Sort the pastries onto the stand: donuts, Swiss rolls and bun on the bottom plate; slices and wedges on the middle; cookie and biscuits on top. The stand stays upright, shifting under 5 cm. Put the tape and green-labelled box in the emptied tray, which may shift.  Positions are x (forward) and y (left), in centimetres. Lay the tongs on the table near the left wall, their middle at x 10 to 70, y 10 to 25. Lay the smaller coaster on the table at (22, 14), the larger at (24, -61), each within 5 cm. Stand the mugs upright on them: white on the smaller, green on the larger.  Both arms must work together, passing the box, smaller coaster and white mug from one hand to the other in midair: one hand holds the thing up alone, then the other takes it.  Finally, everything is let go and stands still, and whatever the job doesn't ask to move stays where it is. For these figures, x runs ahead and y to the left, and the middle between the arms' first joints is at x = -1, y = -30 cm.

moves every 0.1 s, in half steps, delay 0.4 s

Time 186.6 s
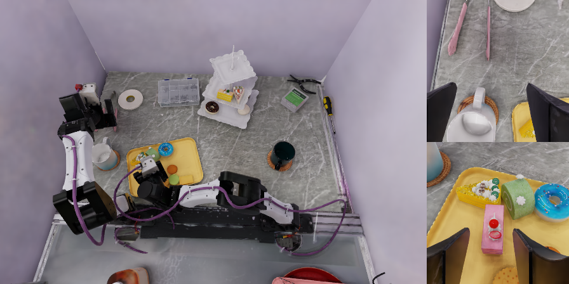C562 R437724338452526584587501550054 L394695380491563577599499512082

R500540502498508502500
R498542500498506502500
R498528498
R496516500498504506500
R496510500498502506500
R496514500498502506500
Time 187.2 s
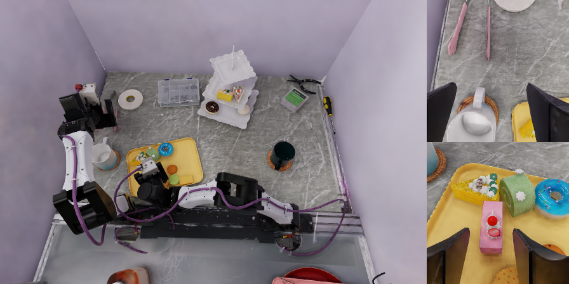C562 R437730338454526585588499548054 L394695380491563577599499512082

R498520500
R500524500
R502524500498502502500
R502518500
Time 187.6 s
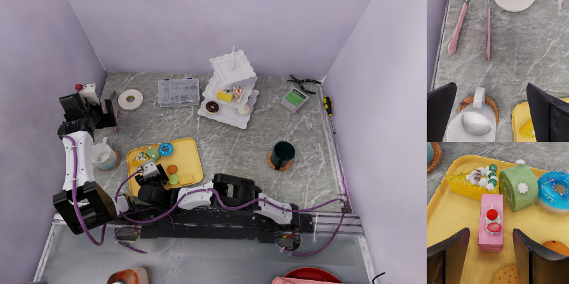C562 R437732338454526585588499547054 L394695380491563577599499512082

R502514498
R502510498
R502508498
R502508500
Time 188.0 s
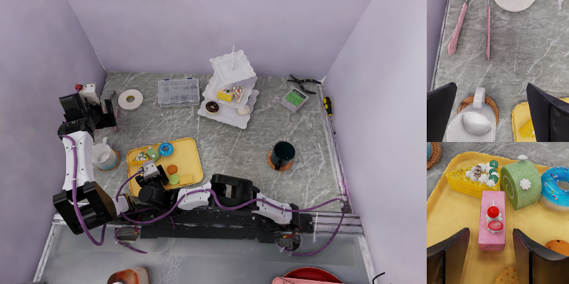C562 R436734338454525585588500547054 L394695380491563577599499512082

R502508500
R502508500
R502508500
R502504500
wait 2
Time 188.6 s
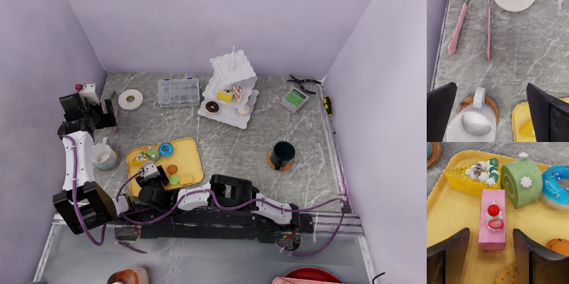C562 R436735338455525585588500547054 L394695380491563577599499512082

hold
R502502500500500498462
R502502500500500498462
R502502500500500498473
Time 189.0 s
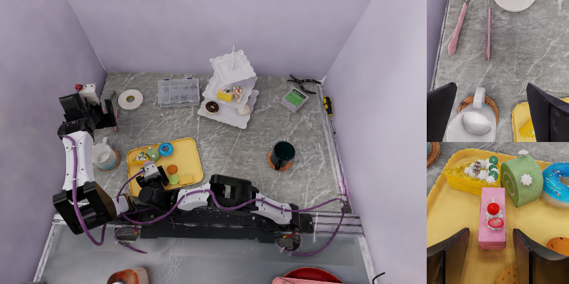C562 R436735338455526585588501547054 L394695380491563577599499512082

R502502500500500498491
R502502500500500498491
R502502500500500498491
R504494500500500496490
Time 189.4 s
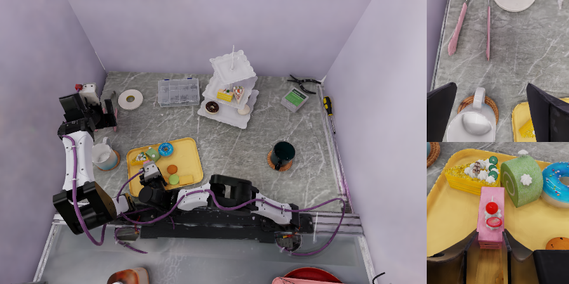C562 R436735338455526585589501547025 L394695380491563577599499512082

R508488500498500492490
R506464500500500494490
R506440500
R504426500500500498490
R498416500500500504490
R492420500500500508490
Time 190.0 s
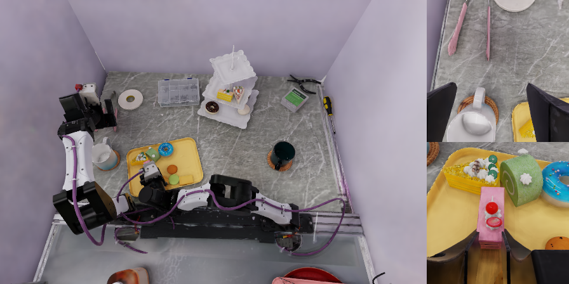C562 R437735338455526585589500546025 L394695380491563577599499512082

R490428503501500512490
R490436503501500512490
R490442503501500512490
R490440503501500512490
